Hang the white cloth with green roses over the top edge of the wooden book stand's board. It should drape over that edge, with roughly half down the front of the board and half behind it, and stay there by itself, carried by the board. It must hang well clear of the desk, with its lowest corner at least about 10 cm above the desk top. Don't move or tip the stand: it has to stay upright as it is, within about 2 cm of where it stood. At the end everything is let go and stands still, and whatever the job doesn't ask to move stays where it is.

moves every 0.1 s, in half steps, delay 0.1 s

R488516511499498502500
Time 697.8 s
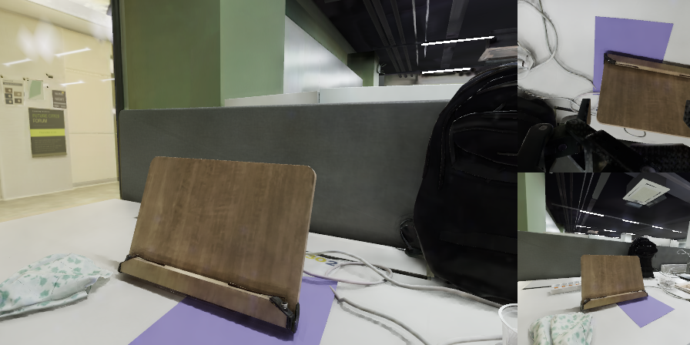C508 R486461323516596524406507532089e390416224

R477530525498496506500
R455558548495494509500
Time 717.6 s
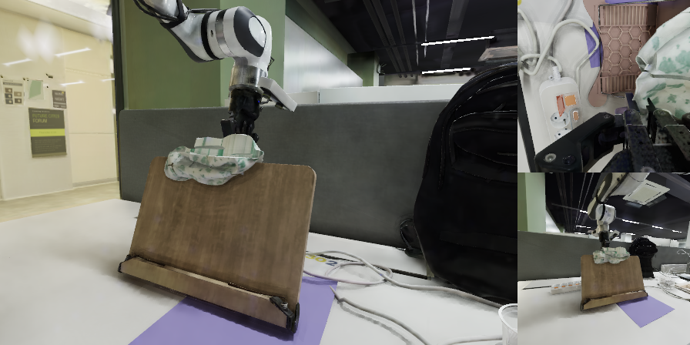C508 R487520426488596473453471417010e442440339

R497500495503496505491
R498498496503498505491
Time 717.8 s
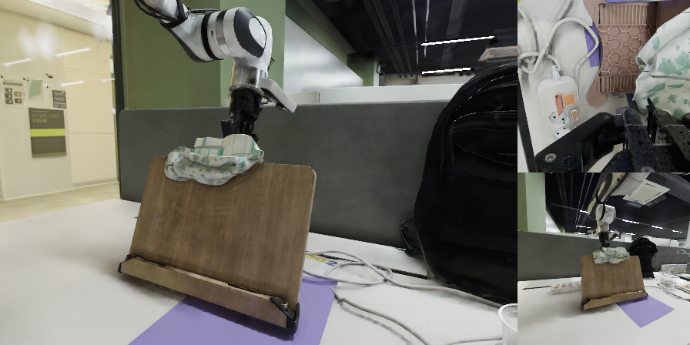C508 R487521426487596474454471416010e442440339

R498496496
R498496496
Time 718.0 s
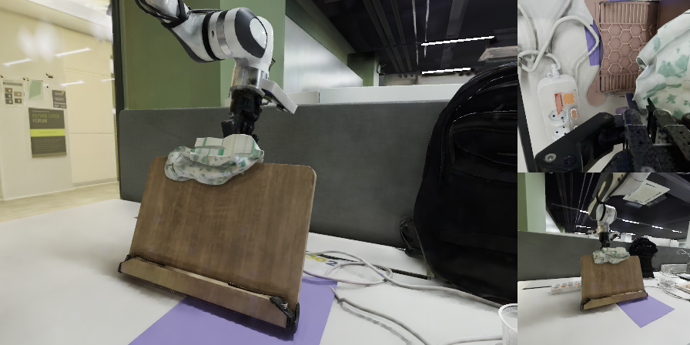C508 R487521426486596474455471416010e442439338

hold
hold
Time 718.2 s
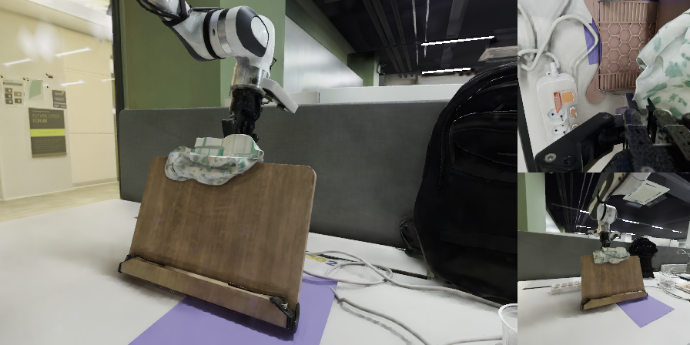C508 R487520425486596475455471416010e442439338

hold
hold
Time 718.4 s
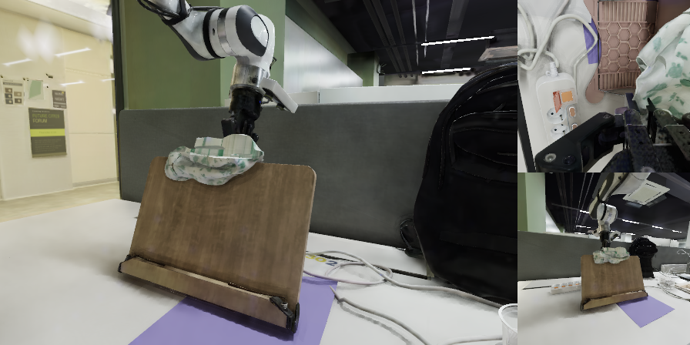C508 R487520425485596475455471416010e442438338

hold
hold
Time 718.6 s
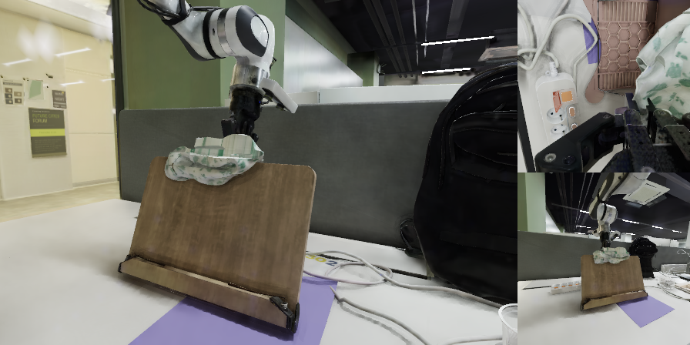C508 R487520425485596475455471416010e442438338

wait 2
R500500503498500499525
R500500503498500499525
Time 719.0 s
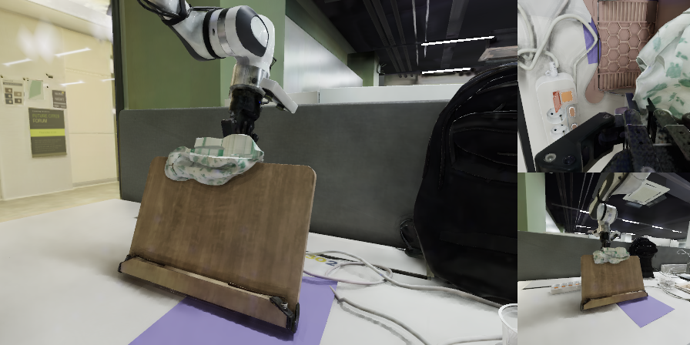C508 R487520425485596475455471416010e442438338

R500500503498500499524
R500500503498500499515
